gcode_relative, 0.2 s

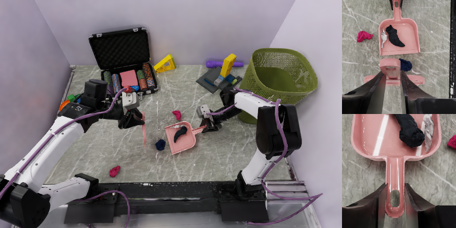R 271 -164 70, -16 76 -63, 97 24 3, 26. L 230 96 237, 14 -90 -41, -99 -16 0, 22. Camera -124 7 858, 52 -3 -86, -2 -100 2

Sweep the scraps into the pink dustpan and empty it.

T1 G91 G1 X-17.2 Y-6.6 Z3.9 A0.2 B0.2 C-2.6 S0.0
T2 G91 G1 X5.5 Y-1.9 Z-2.5 A0.1 B-0.2 C-3.6 S0.0
